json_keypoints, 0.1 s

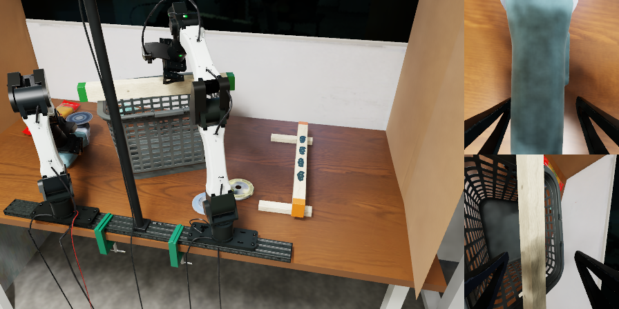R 356 11 381, 40 55 -73, 73 28 62, 94. L 310 405 34, 46 4 -89, 11 -99 1, 85. Camera -777 -413 853, 81 14 -56, 18 -98 1
{"right": {"points": [307.5, -55.1, 467.9, 314.0, -4.5, 345.2, 398.0, 27.3, 416.1]}, "left": {"points": [254.4, 399.7, 140.2, 315.6, 352.7, 34.4, 304.0, 456.9, 33.4]}}

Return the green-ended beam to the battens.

{"right": {"points": [313.4, -51.4, 450.7, 310.9, -4.6, 326.0, 400.5, 29.8, 390.8]}, "left": {"points": [254.2, 398.8, 141.2, 316.1, 351.3, 35.9, 304.7, 456.2, 34.7]}}
